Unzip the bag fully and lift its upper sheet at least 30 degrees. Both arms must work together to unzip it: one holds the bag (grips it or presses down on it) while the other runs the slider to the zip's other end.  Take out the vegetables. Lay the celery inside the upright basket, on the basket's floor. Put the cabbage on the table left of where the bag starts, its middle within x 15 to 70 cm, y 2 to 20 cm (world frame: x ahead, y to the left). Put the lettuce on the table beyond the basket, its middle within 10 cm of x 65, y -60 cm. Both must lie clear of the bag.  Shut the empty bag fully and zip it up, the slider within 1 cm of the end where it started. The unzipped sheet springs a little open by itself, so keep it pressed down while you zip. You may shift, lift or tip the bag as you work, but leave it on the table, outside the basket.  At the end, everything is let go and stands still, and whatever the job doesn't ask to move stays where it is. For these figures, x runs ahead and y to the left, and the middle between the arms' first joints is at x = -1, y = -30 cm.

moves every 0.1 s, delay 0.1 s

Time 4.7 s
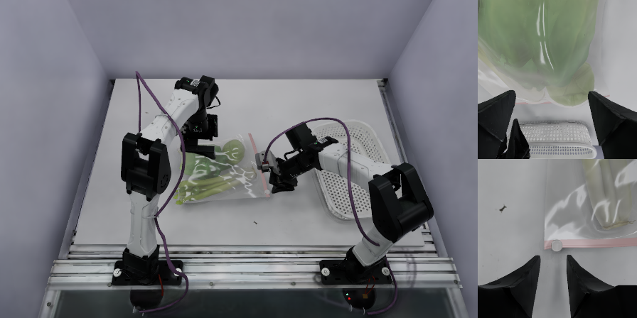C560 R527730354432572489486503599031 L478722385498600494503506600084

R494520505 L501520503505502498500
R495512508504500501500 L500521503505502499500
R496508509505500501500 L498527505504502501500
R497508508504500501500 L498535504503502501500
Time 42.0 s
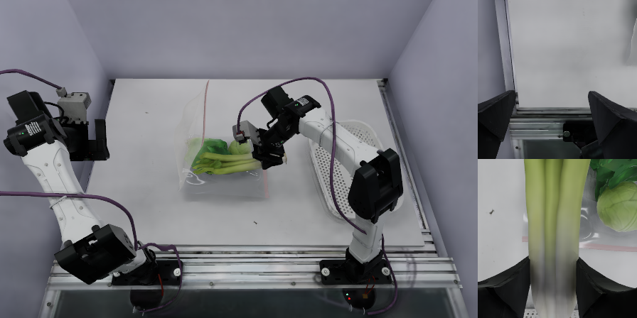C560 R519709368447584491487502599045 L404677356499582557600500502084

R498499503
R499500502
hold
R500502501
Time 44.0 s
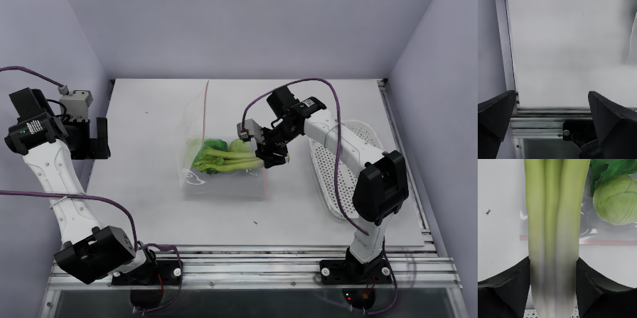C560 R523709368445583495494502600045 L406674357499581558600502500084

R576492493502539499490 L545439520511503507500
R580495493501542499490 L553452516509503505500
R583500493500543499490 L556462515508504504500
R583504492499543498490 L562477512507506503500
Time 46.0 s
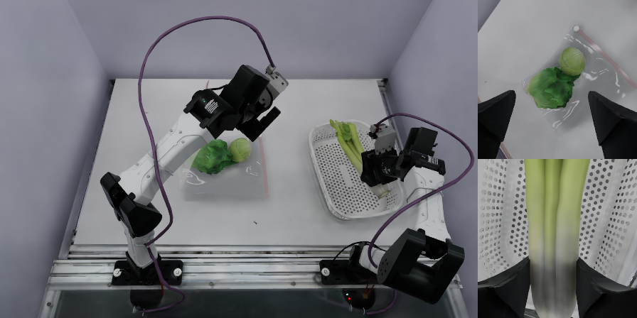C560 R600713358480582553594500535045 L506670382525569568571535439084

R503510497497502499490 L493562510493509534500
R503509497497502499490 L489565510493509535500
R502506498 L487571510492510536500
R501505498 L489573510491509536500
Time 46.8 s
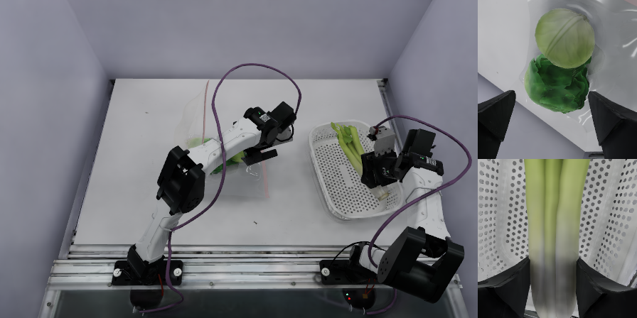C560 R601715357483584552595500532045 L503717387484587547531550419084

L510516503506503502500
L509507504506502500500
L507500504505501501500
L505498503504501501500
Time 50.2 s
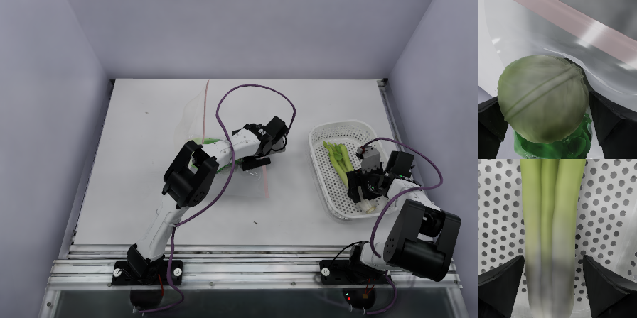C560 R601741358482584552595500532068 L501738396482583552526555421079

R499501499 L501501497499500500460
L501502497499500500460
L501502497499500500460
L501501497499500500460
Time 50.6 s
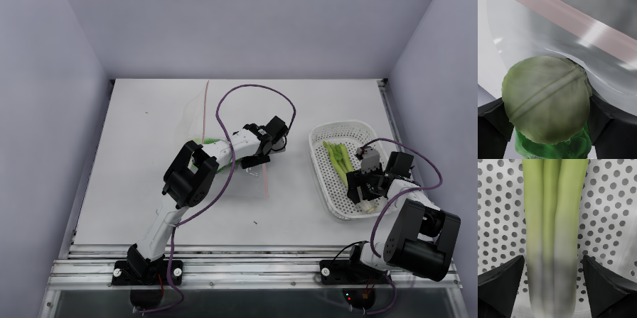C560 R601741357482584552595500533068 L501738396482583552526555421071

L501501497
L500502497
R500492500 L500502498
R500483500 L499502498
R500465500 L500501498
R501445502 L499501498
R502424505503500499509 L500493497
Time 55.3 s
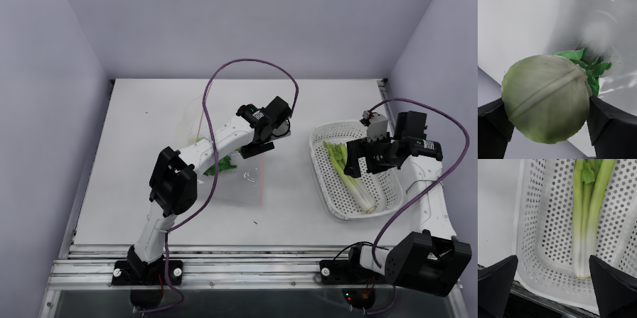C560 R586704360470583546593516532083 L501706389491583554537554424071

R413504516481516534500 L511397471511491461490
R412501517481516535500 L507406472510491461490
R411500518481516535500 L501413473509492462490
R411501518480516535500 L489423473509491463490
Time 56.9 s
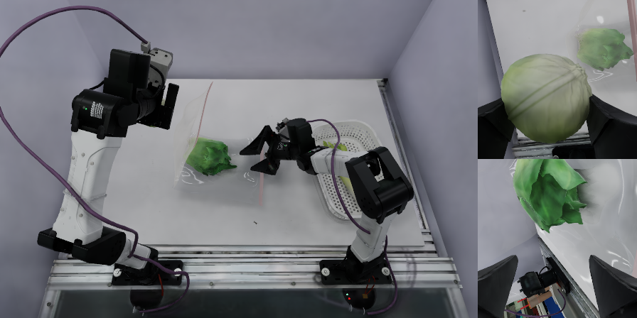C560 R508722377417547529544588482083 L445652371499568573597518484070

R497513500500503500500 L442515486495490493490
R499512497499503499500 L453526487494490492490
R500514496497503499500 L460531489493490492490
R500515495497503498500 L469541493492490491490
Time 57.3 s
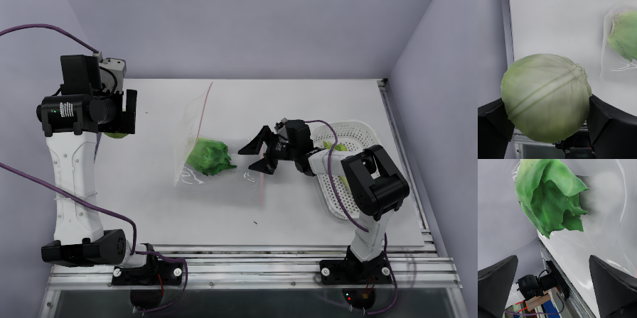C560 R506723378416545531542589485083 L420662365488578561599512503070

R500516494496503498500 L473547497491489491490
R500515494496502498500 L480557499491488490490
R500510496497502499500 L483563501491486491490
R500504500 L485569503491484491490
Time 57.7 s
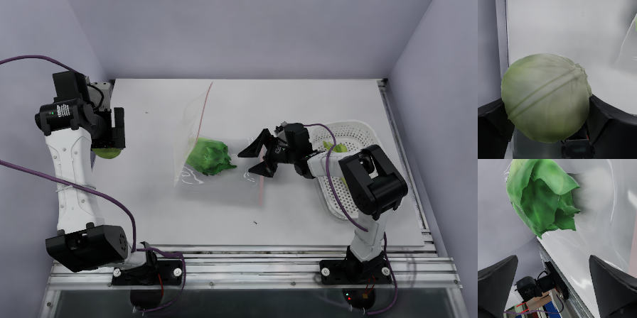C560 R506727376417547531543588481083 L412683361487589543599507515070

L484572504491482491490
R500498501 L481573506491481492490
L480575506491480493490
L482570507493481494490
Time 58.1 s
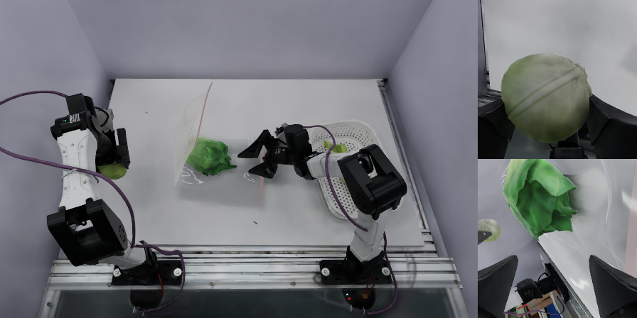C560 R506727377418547532543588480083 L408709358491597524596502529070

L483566508495483496490
L487556509499488498490
L490549511503492500490
L493538511506495501490
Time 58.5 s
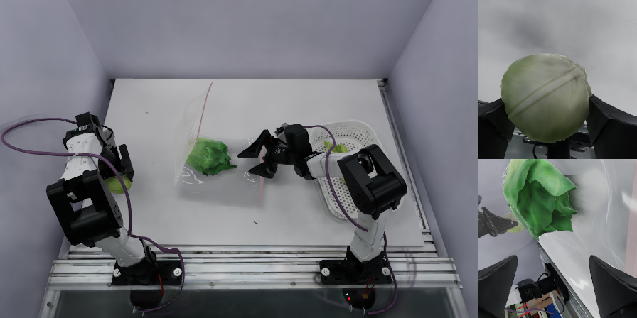C560 R506727377418547532543588480083 L405730357493599513592501540070

L493530512507496502490
L493522512506496502490
L494517511505496501490
L495509508504496501490
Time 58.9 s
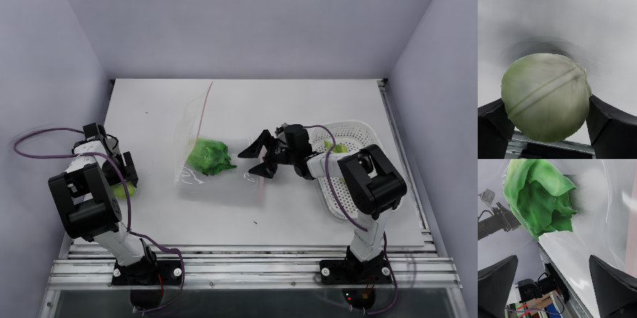C560 R506727377418547532543588480083 L405738357493599515591501540070

L495506507504497501490
L495506507504497501490
L495506507504497501490
L495506507504497501490
L495506507504497501490
L495506507504497501490
L495506507504497501490
R494502499504498499500 L495506507504497501515
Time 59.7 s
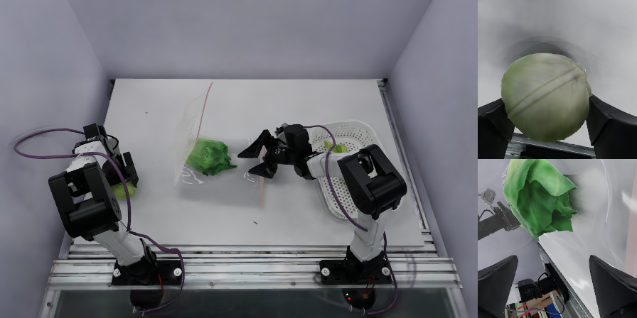C560 R506727377418547532543588480083 L405738358492599515591501541070

R489505497507497498500 L495506507504498501515
R480509496512495497500 L495506507504498501514
R474513496517494496500 L497503505503498500500
R473517500519495495500 L497499503502498500500
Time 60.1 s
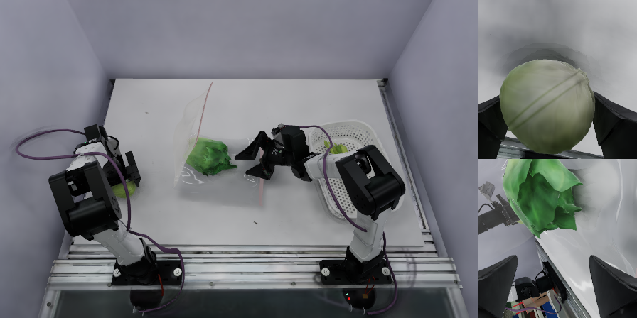C560 R503727375417546530544589486083 L404740359491598517591501542083

R474516504520496495500 L499498501
R477510511518498497500 L501490499
R478505517516500499500 L502482499
R479502521512501500500 L502468499
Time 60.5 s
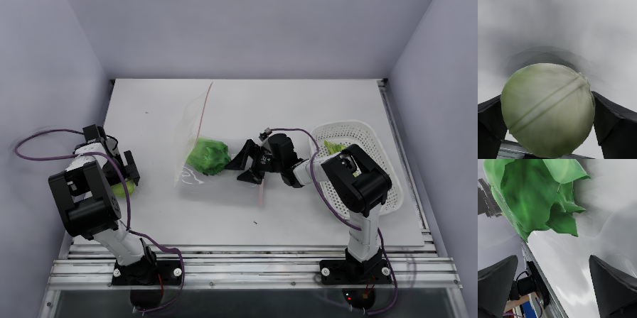C560 R495733371416546530548588499083 L404740359490598518590501543083

R479500522510502500500 L501454501
R481499520508502500500 L500436502
R482499518506502499500 L501425500
R487498515506502499500 L505419497
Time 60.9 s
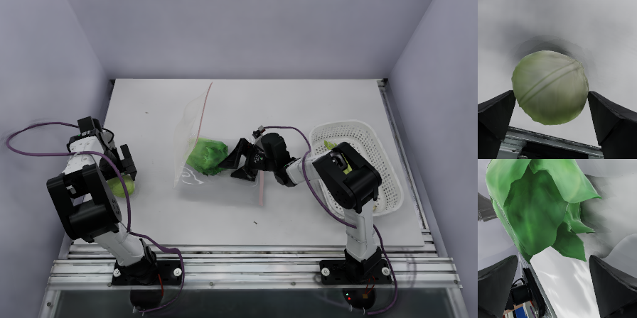C560 R490734374416544532548588504083 L403730361490598519590501543083

R491498513505502499500 L509417494
R495500510504502499500 L520428501497494492500
R496501509503501499500 L531439508496488486500
R496500509503501499500 L545459522496480478500
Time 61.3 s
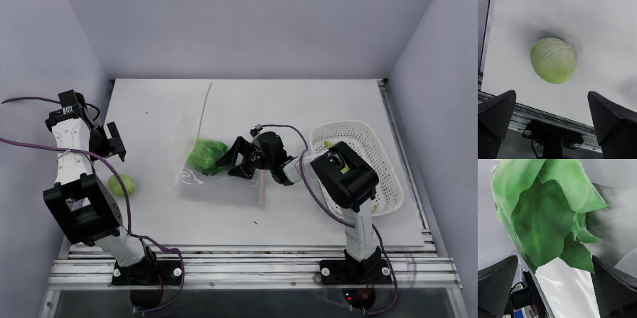C560 R488733376416543533547588505083 L401705366488596524588499547083

R496500508503501499500 L559475534496475470500
R497500507503501499500 L567481542497471466500
R499501504 L569478548499468465500
R499501502 L568474550500467466500
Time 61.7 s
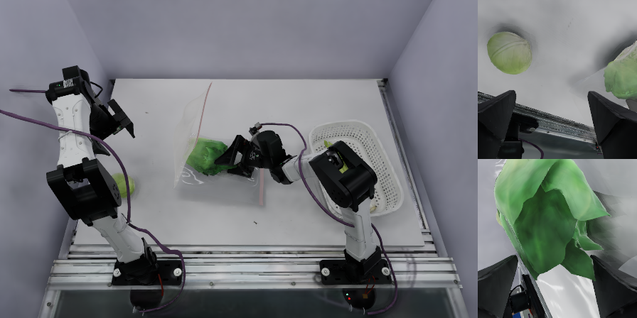C560 R487733378417543534548588506083 L413698379504597522574482565083

L567473550501467467500
L559475544500471470500
L552477538500475473500
L539480529501481479500
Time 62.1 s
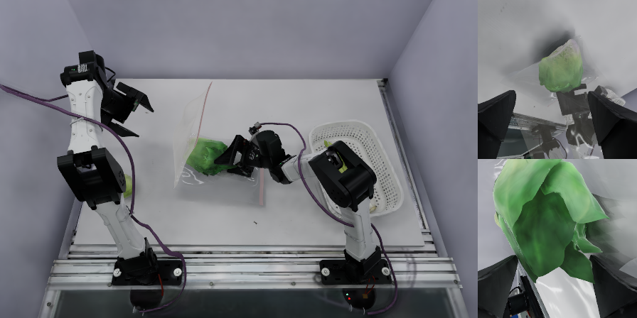C560 R487733378417543535548587507083 L429694394522593528544465583083

L530483521501486484500
L522485513502492489500
L516487508502497493500
L513489505502500495500
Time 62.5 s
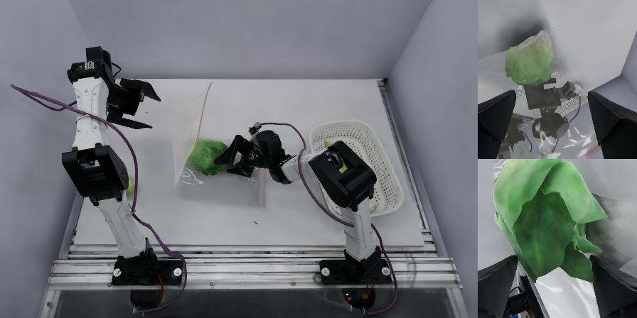C560 R487733378417543535548587507083 L435692400529590532525461589083

L512490503502501496500
L512491502502502496500
L512491501502503497500
L511492501502503497500
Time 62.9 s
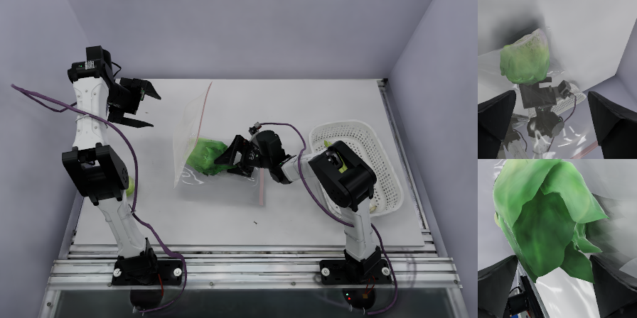C560 R487733378417543535548587507083 L436691401530590532523460589083

L507494500501502498500
L503498498
L500500498
L500501498
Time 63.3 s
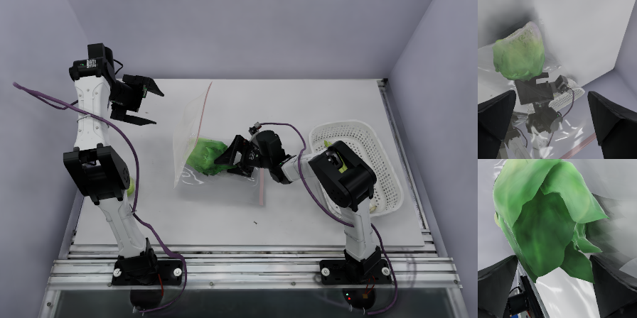C560 R487733378417543535548587507083 L438689401532588534524458587083

L499501498
L499501498
hold
hold
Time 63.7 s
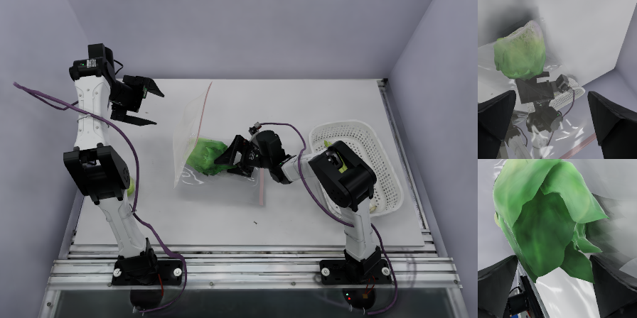C560 R487733378417543535548587507083 L438689401533589533524459588083

R500500500500500500460
R500500500500500500460
R500500500500500500460
R501500500500500500460
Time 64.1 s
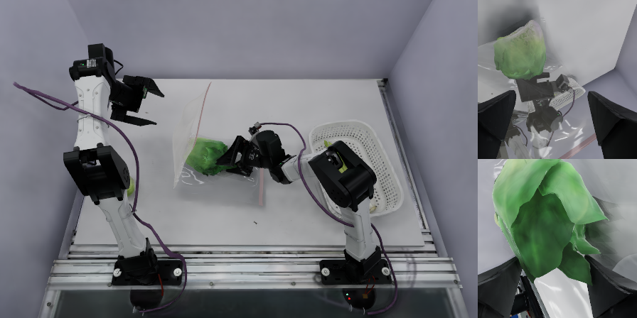C560 R487733378417543535548587507070 L438689401533589533524459588083

R501500500500500500460
R500500500500500500460
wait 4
R503493499
R505486498
R508473496
R512459495
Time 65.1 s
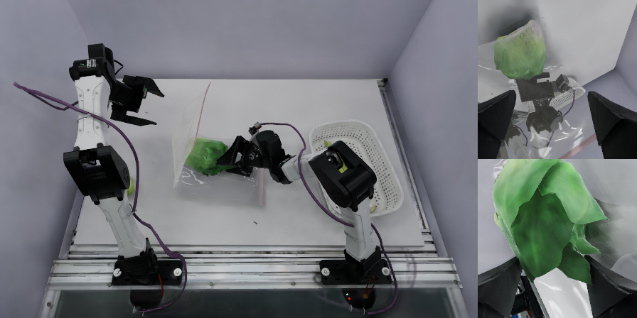C560 R487733378417544535549587507070 L438689401533589533524459588083

R517448492
R521442491
R533446487
R544454482
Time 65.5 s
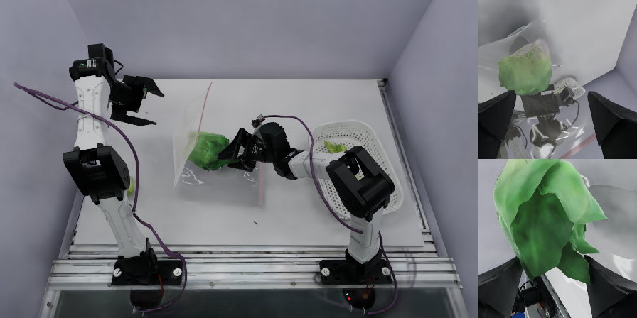C560 R491716377417542536548588508069 L438689401533589533524459588083

R552467485498500499490
R555474490497501498490
R556487507496505497490
R557499519494509495490
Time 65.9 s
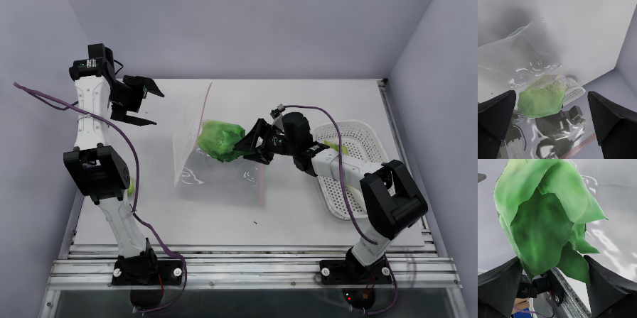C560 R504705376418542539548588507068 L438689401533589533524459588083

R557507529493511495490
R556506536493512495490
R554500543495512496490
R553499547496512496490
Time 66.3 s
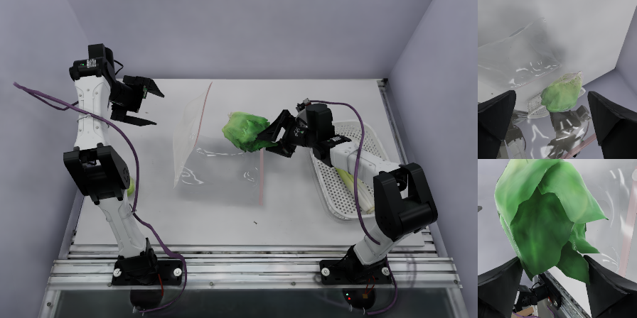C560 R524706389428549550552585492068 L438689401533589533524459588083

R553504546495512496490
R553507543493512495490
R553507544493513495490
R554506545494514495490
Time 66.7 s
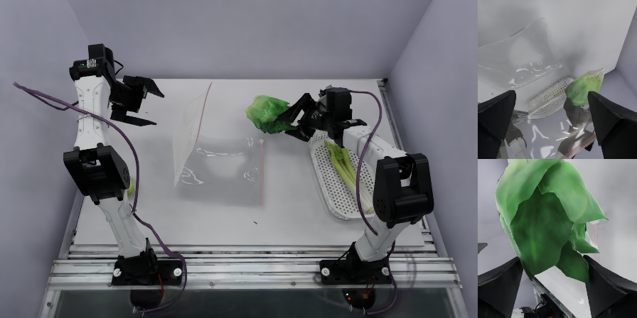C560 R541706405438554557554582480067 L438689401532589533524459588083

R555506545494515495490
R557508546494515495490
R558508546494515494490
R558508547494516494490
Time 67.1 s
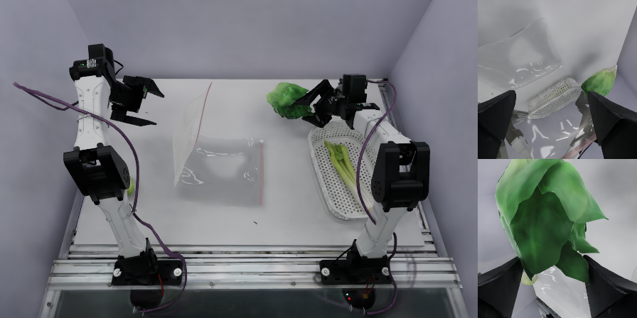C560 R555707419449559563553579469067 L438689401532589533524459588083

R558508545493516494490
R558508545493516494490
R554510541492516495490
R550513537492516495490
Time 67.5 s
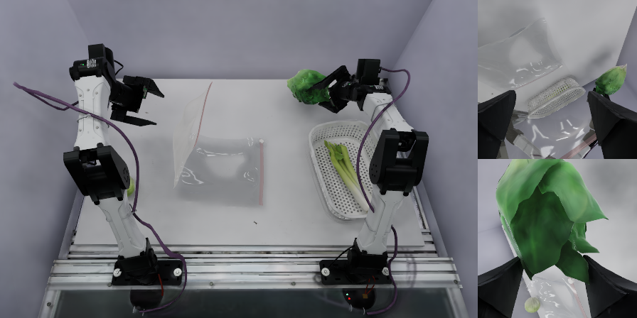C560 R571707435462563568551575458067 L438689401532589533524459588083

R535523529492512497490
R522530525494508499490
R509537520495505500490
R502540518496504501490
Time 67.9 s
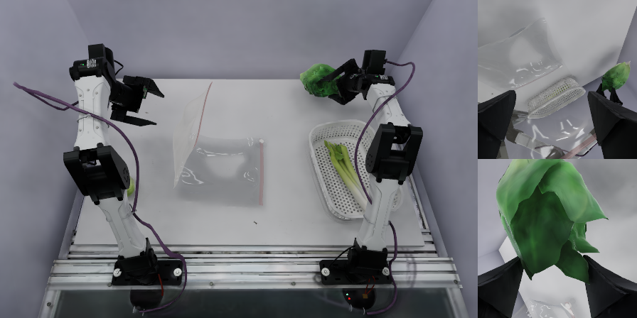C560 R581713446471567568550571451067 L438689401532589533524459588083

R500533513498503501490
R501523511500503501490
R501512509503502501490
R501508509504502501490
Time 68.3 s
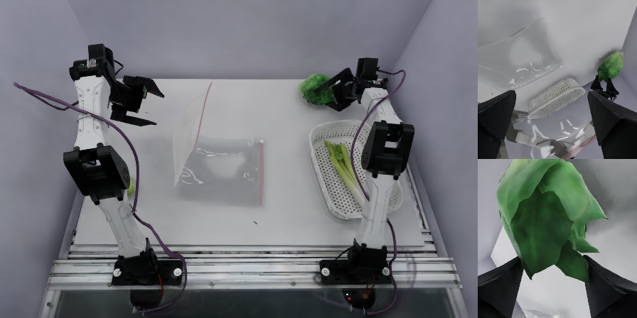C560 R582725449472571565549568446067 L438689401532589533524459588083

R501506506503502501490
R500508503
R500510501
R500510500
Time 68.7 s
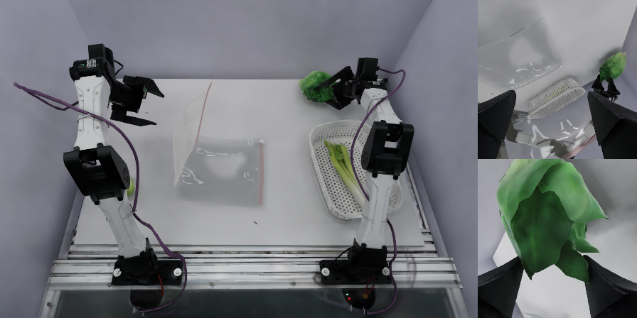C560 R582724451473569567549570448066 L438689401532589533524459588083

R500510500
R500510500
R500510499
R500507499
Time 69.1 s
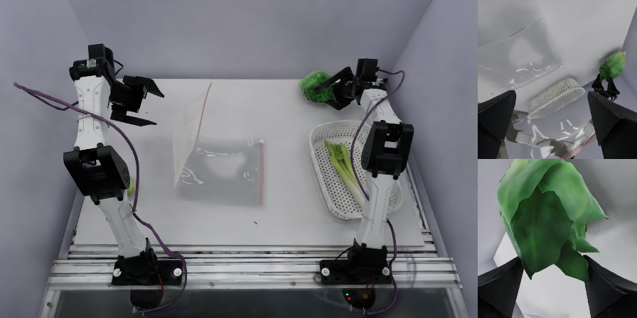C560 R582725451473569567548570448066 L438689401532589533524459588083

R500504500
hold
hold
hold
